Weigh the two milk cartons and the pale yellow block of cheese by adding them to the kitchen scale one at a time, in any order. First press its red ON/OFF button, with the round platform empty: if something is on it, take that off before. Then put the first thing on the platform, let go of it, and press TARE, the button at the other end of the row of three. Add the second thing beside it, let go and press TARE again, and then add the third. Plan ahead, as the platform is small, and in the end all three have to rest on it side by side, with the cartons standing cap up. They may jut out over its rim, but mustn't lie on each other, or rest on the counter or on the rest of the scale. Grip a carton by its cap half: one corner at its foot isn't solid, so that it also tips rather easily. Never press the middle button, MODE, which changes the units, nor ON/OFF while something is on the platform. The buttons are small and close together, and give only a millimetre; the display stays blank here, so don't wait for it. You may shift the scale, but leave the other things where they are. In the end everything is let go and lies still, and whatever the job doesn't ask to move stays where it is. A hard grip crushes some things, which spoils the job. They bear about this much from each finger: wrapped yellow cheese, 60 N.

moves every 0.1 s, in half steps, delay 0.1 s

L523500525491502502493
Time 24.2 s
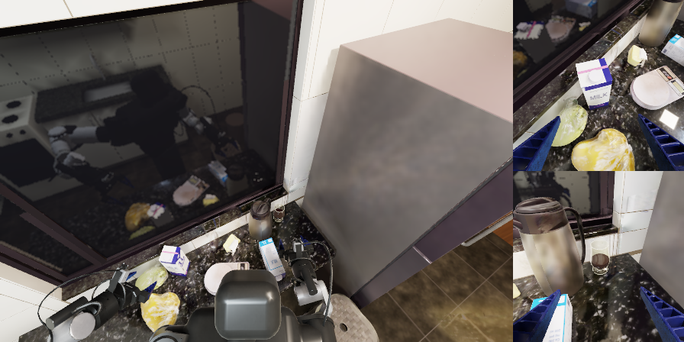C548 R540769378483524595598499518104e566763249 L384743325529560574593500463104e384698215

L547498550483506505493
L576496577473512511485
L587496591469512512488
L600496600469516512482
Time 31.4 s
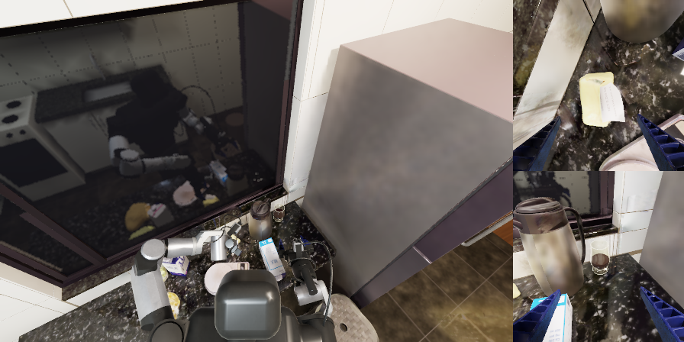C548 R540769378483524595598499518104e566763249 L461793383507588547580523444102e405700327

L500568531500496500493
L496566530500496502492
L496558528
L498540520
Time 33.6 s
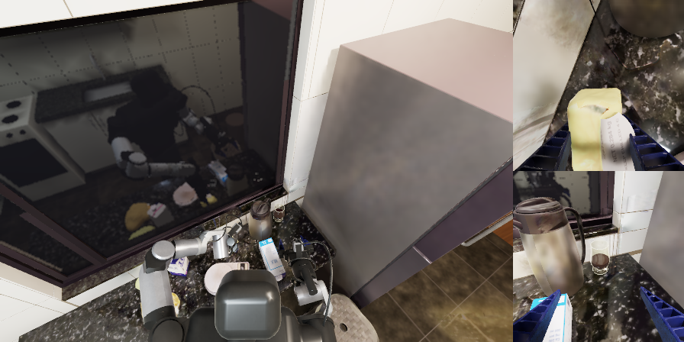C548 R540769378483524595598499518104e566763249 L458802386509589545576523439062e405705326

L480470427503546496490
L475478421500548498490
L475478423500548498490
L476476426501546496490
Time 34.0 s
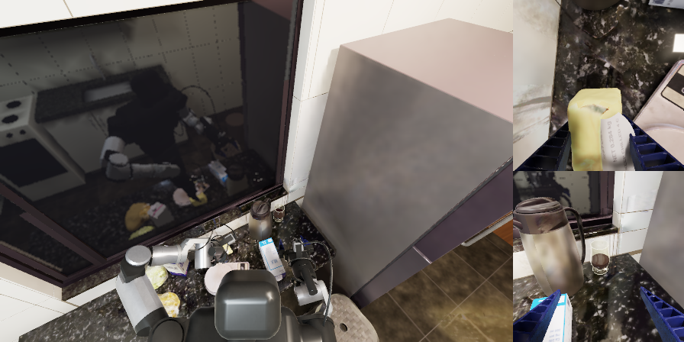C548 R540769378483524595598499518104e566763249 L452798372522589540554523419062e391698318

L476476428501544496490
L483480443500536498490
L490482461502526498490
L501486486503512496490
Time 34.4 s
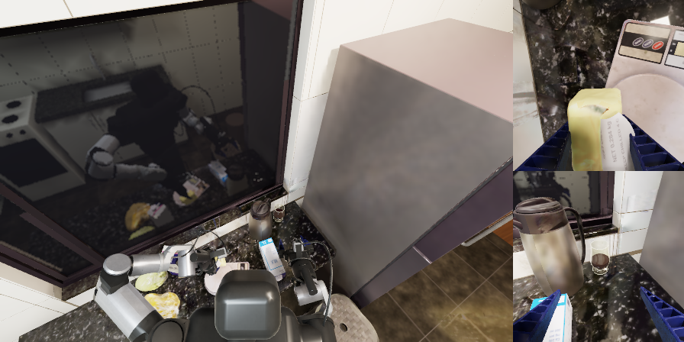C548 R540769378483524595598499518104e566763249 L446796356534589531527522406062e381691309

L504490501
L509490508
L509490508
L509490508
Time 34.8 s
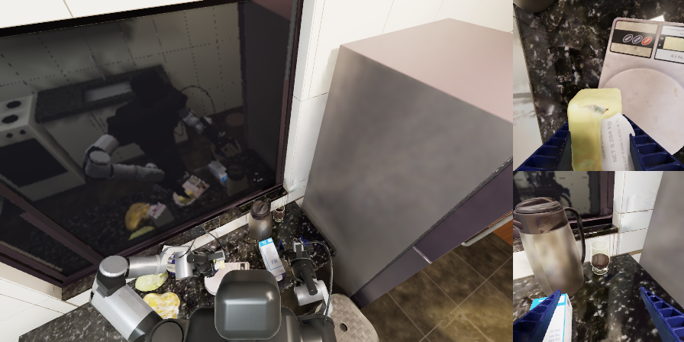C548 R540769378483524595598499518104e566763249 L446795356534589531527522406062e380690307

L508490510
L507492507
L503496505
hold
hold
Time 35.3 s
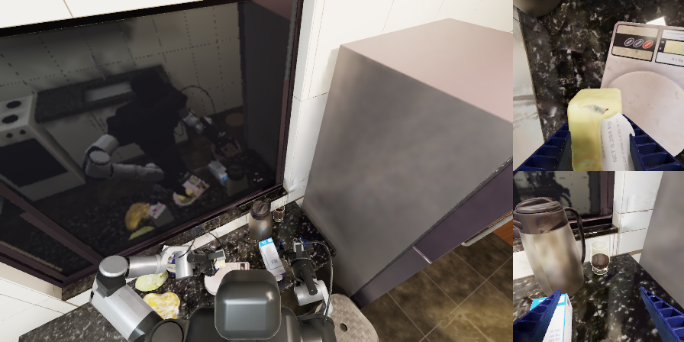C548 R540769378483524595598499518104e566763249 L447795356535588531527522406062e380690307

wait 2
L502508500
L502518498
L503526496
L503528496
L502522498
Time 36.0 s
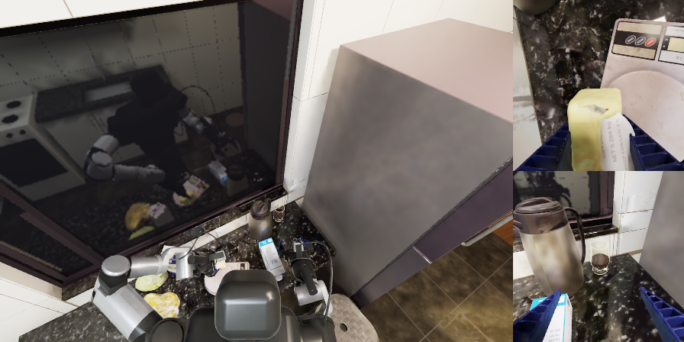C548 R540769378483524595598499518104e566763249 L447798357535588532527523406062e381692308

L503514496
L502506498
L502502498
L503502496
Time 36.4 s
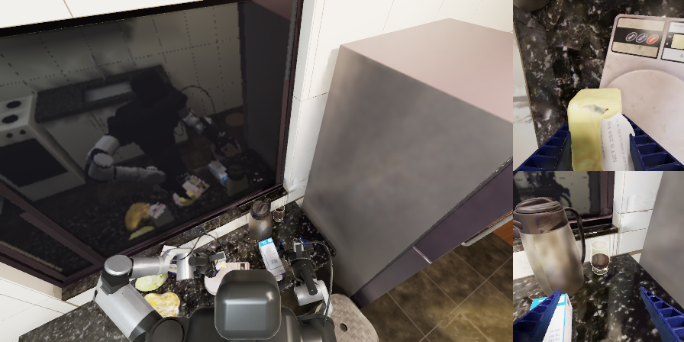C548 R540769378483524595598499518104e566763249 L447800357535588532527523406062e381694309

L503502496
L503502496
L503502496
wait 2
L500502498500502500526
L500502498500502500526
L498502498500500502520
hold
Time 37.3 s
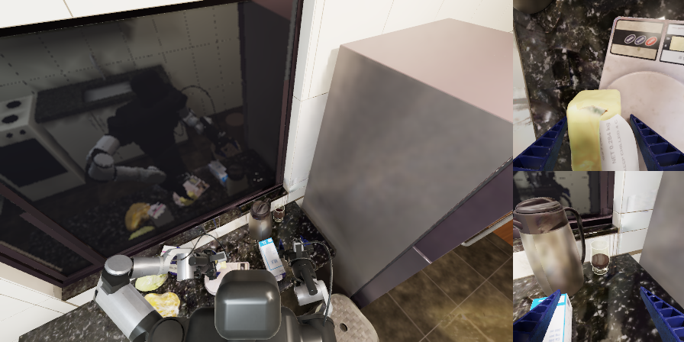C548 R540769378483524595598499518104e566763249 L447800357536588532526523406085e381694309

hold
hold
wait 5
L491478494
L482458486
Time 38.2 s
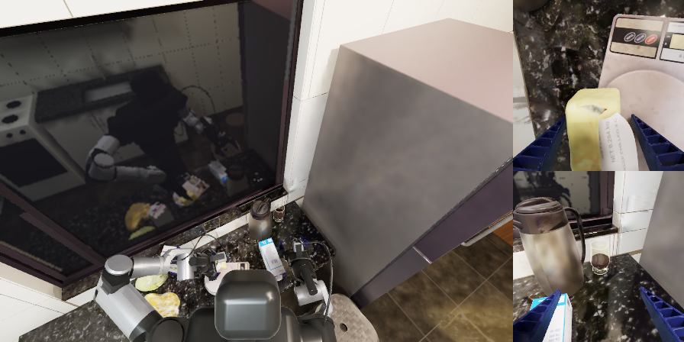C548 R540769378483524595598499518104e566763249 L447800356535588531526523406086e381693308

L494436480498496498491
L512424474495494495491
L554444485491490492472
L588472498490484490477
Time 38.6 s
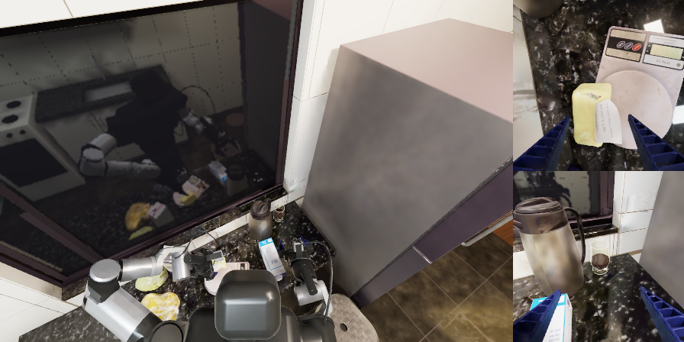C548 R540769378483524595598499518104e566763249 L447788352535589530531519407074e379687304

L601498496488486489465
L592508501490486490476
L573538503487484491465
L559560500487484491476
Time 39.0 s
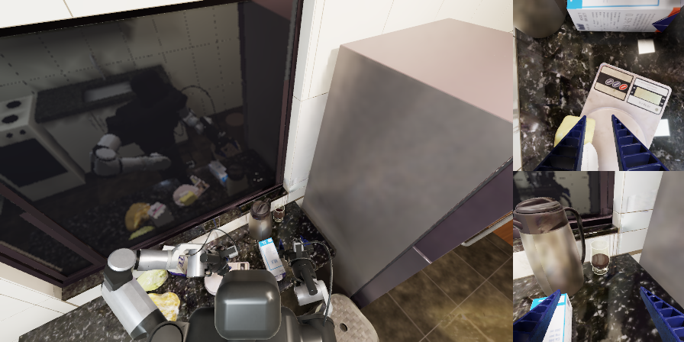C548 R540769378483524595598499518104e566763249 L466788352539588527543509410030e388690314

L537564499489486494475
L527554499491490494487
L512528502496494497500
L504508501
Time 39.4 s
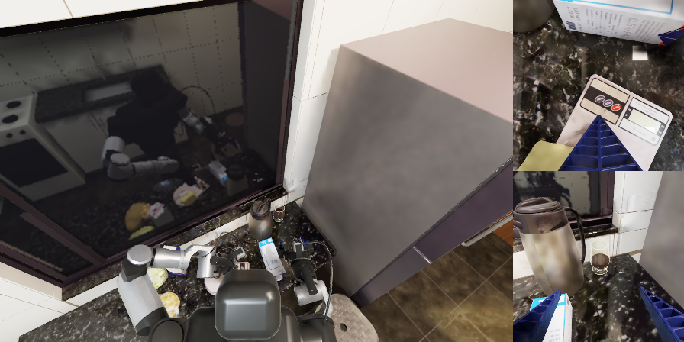C548 R540769378483524595598499518104e566763249 L473799351540588524550501414000e394699321

hold
hold
hold
L511518504
L522536511
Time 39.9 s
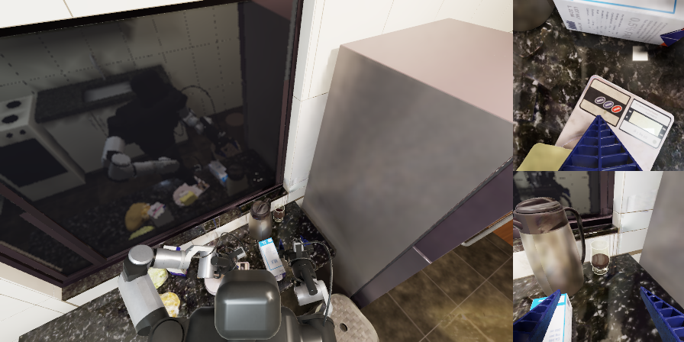C548 R540769378483524595598499518104e566763249 L474801352540588525551501414000e395701321

L520544510
L514542511
L507528506
L500518500
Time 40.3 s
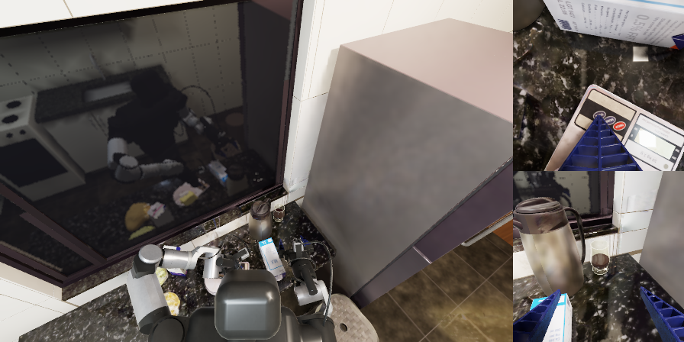C548 R540769378483524595598499518104e566763249 L478807354541588525550501414000e399706323

L498508500
L496506499
L496506497
L496506497
L496506497
L496506497
L496506497
L496506497
L495506497
L495506497
L495506497
L495506497
L495506497
L489484494
L483460492
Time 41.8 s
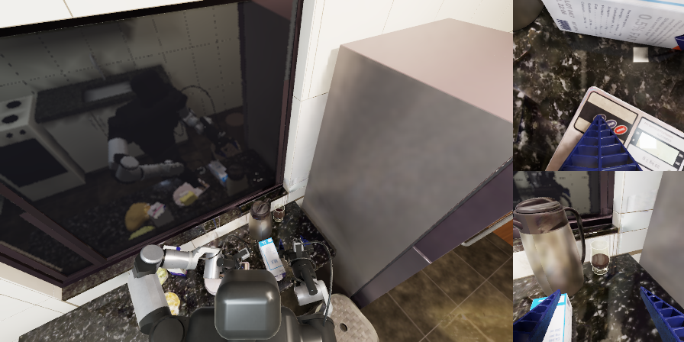C548 R540769378483524595598499518104e566763249 L478808354541588525551501414000e398706323

L454428497498488502514
L425412499495478503511
L406406501493472505522
L402406500493470505514
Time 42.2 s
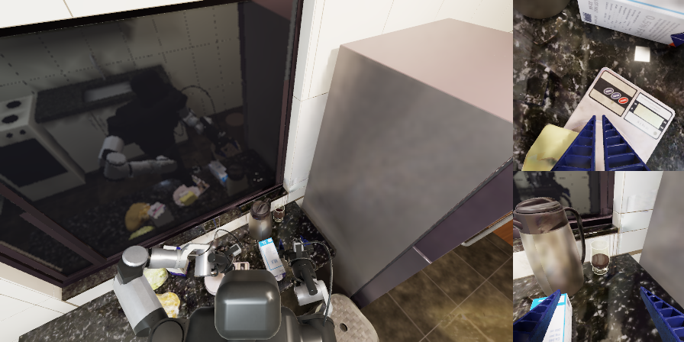C548 R540769378483524595598499518104e566763249 L464792352535590526562498422016e389693315

L400406502495468505522
L400406502495470505515
L400406502493470503522
L399406506493468503515
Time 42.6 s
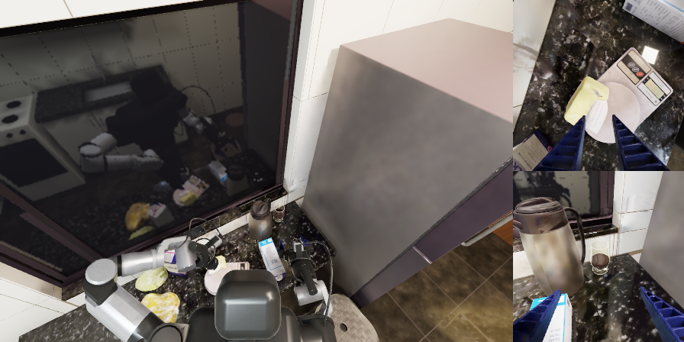C548 R540769378483524595598499518104e566763249 L445776352526593527577497436040e379682302

L399406506495468505522
L398406508495468505515
L392412506495466505523
L387420505495464505516
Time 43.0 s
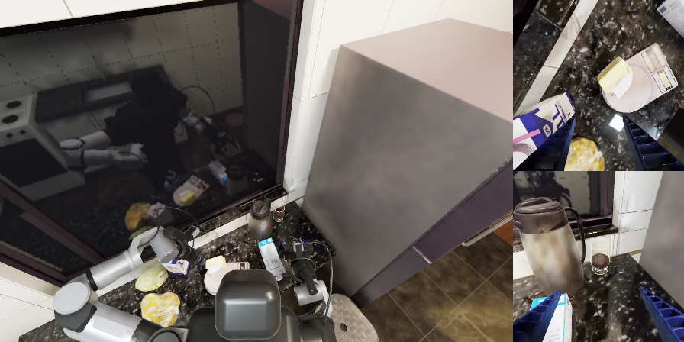C548 R540769378483524595598499518104e566763249 L420755352515595526591497459071e372676286

L381466504495462505525
L376510505497462505517
L398540497497470505516
L427544497498478502508
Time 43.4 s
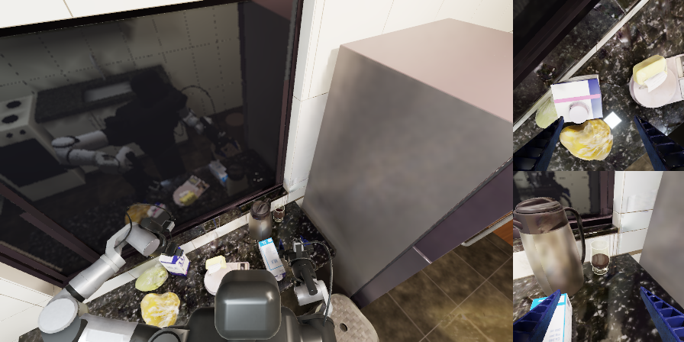C548 R540769378483524595598499518104e566763249 L400753353506596527598500479096e370676279

L466526497498488500505
L486508497
hold
hold
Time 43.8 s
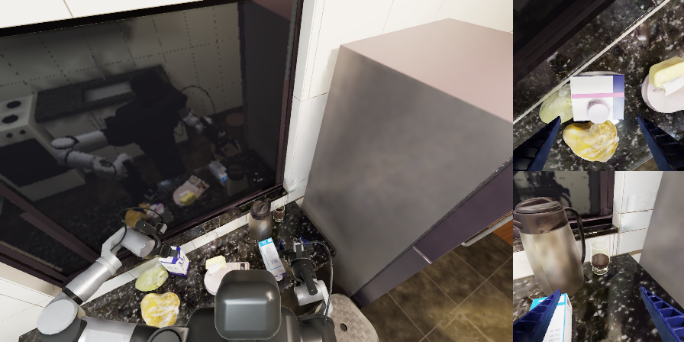C548 R540769378483524595598499518104e566763249 L393757352503597526599500487103e369677277

L499516504
L500530508
L502556511
L503572517
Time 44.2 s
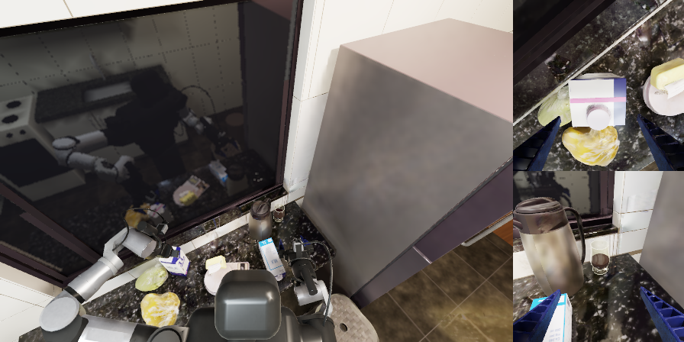C548 R540769378483524595598499518104e566763249 L394761354503596527599500487103e369678279

L501572513
L500562510
L498544508
L499530504
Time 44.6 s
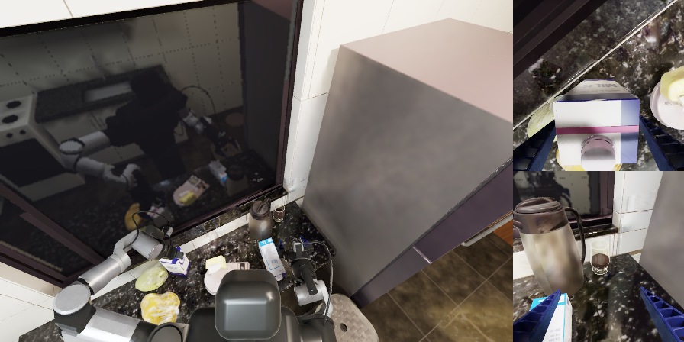C548 R540769378483524595598499518104e566763249 L394775357504596526599500487103e370680285

L500512502500500500460
L500504500500500500460
L498502500500500500466
L500502500500500500479
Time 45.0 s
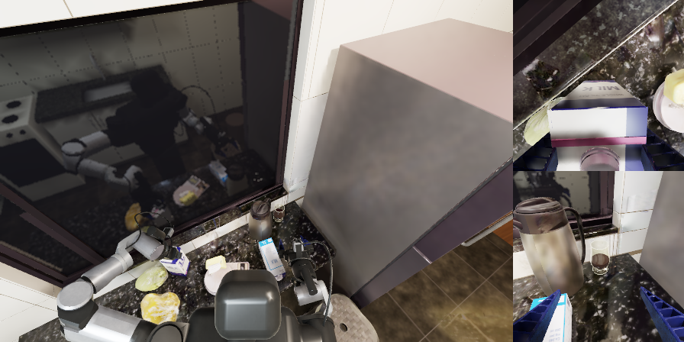C548 R540769378483524595598499518104e566763249 L394776358503596526599500487077e371681286

L500502500500500500480
L500502500500500500481
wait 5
L500478498
L500456498
L521432480502516500490
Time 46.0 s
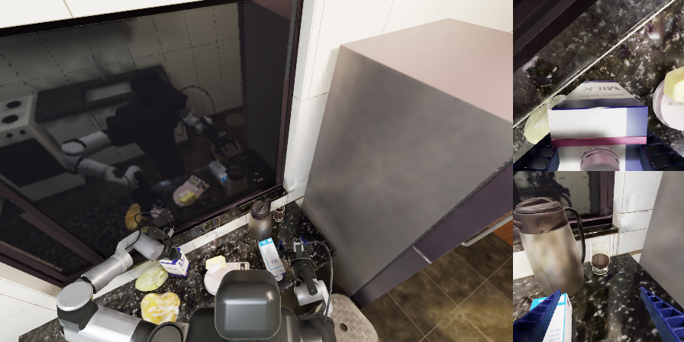C548 R540769378483524595598499518104e566763249 L394775356503597524599500487075e370680285

L544420466504532499490
L563430442500544498490
L567438434502548500490
L569442431502550500490
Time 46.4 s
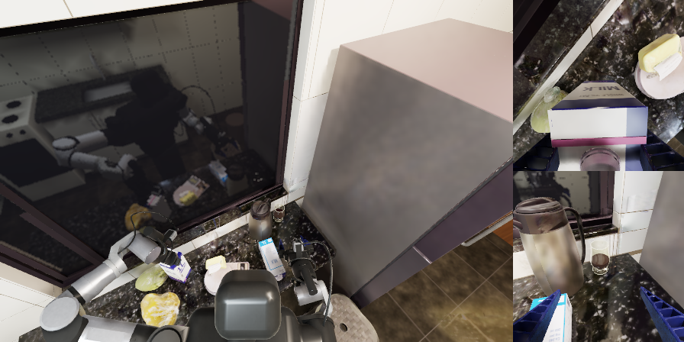C548 R540769378483524595598499518104e566763249 L402763346509597522593500464075e369678277

L568444428502552500490
L569448434502552500490
L570454437502552500490
L572474456502554500490
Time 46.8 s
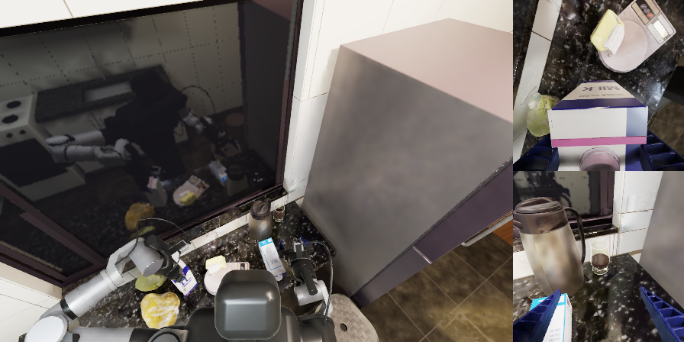C548 R540769378483524595598499518104e566763249 L416753330516597516574499433075e368677271

L574492470502554498490
L580522500505552497490
L581546521505552497490
L565548522503540496490
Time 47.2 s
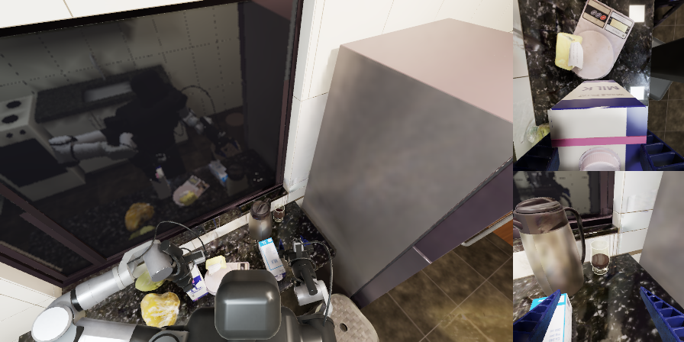C548 R540769378483524595598499518104e566763249 L432755326522597510543500410075e370676277

L545538518500528498490
L521518515502514498490
L509502506
L499496504
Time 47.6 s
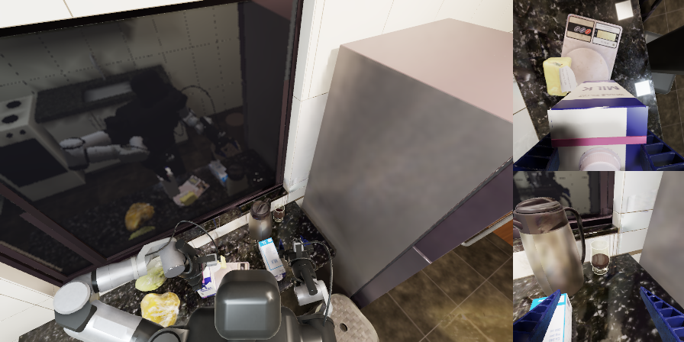C548 R540769378483524595598499518104e566763249 L440762329525597507527499404075e373676289

L499496504
L499496504
L501496504
L501496504
L501496504
L502496502
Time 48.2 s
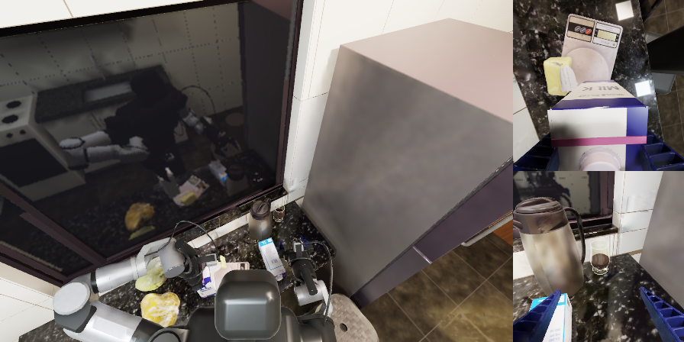C548 R540769378483524595598499518104e566763249 L440762329525597507527500404075e373676288

hold
hold
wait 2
L503508507
L507514514
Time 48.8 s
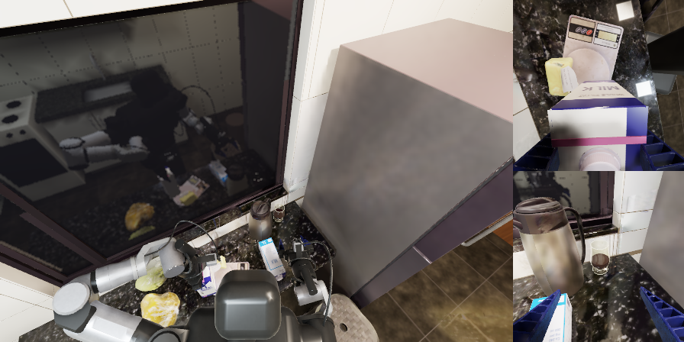C548 R540769378483524595598499518104e566763249 L440761330525596508527500404075e374676289

L509522516
L507528514
L505524507
L502516500
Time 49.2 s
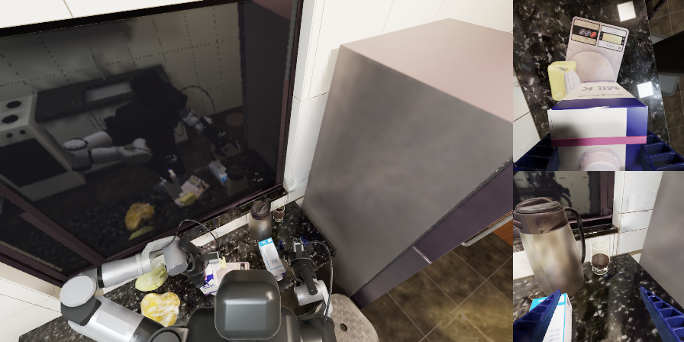C548 R540769378483524595598499518104e566763249 L442765333525596508527501404075e375677293

L500508498
L500504498
hold
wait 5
L500500500500500500529
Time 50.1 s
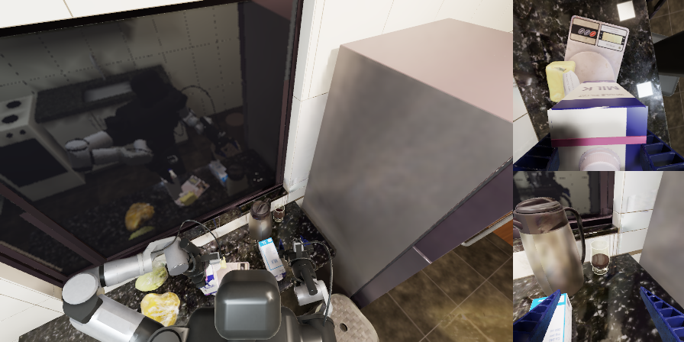C548 R540769378483524595598499518104e566763249 L442766332525596507527500404075e375677293

L500500500500500500529
L498500500500500500521
hold
hold
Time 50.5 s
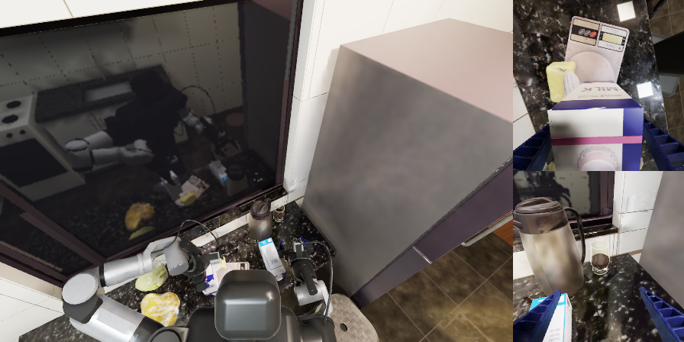C548 R540769378483524595598499518104e567763249 L442766333526596508527500404102e375677293

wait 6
R470514488491490494487 L495480497
R442530474480478486487 L489458496
R408540463471464480472 L486428499
R393548455466458477478 L480410500
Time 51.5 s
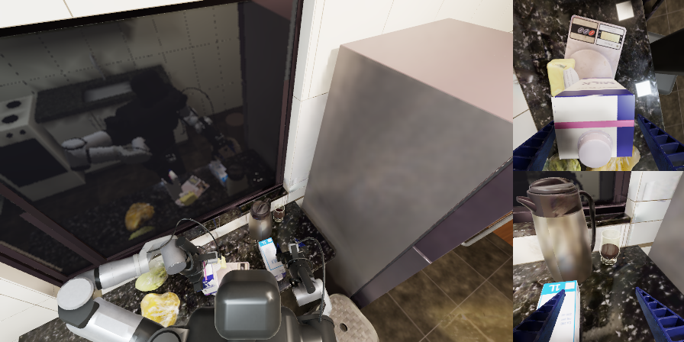C548 R530776373473539588595494532083e570762255 L439759331525597506527499404102e374675289

R385548454466454475468 L483392503
R385548452466454475478 L489382504
R389552453465454472468 L496408507
R389552455463454472479 L500438508
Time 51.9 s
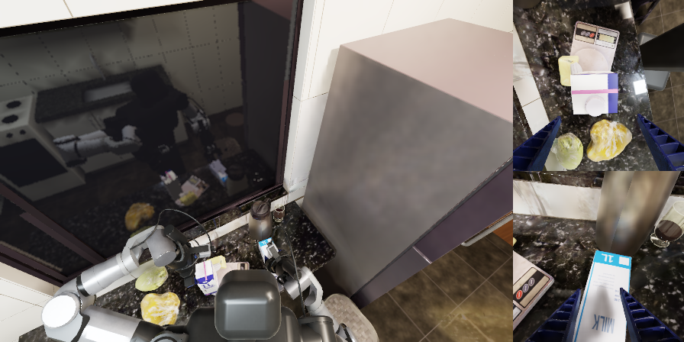C548 R509785364459563566580491559047e572761271 L436740330525597507527499404102e373673284

R387552454464456474468 L502472502
R387552454464456474478 L504490503
R410544461472464478477
R434532474479472483488
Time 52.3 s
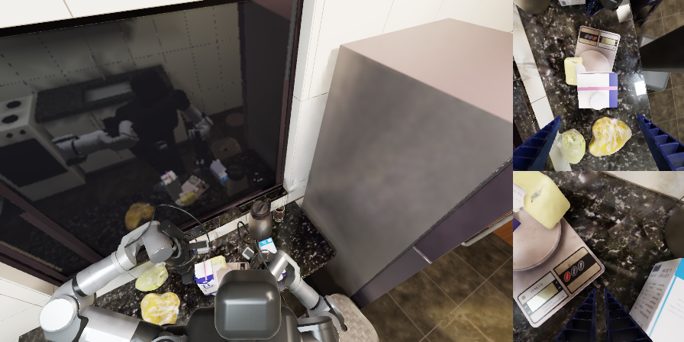C548 R485797354457585531554497584002e561759295 L436735331525596508527500404102e373672284

R468520485487486491500e481478543
R490506498e503486523
R504502503
hold
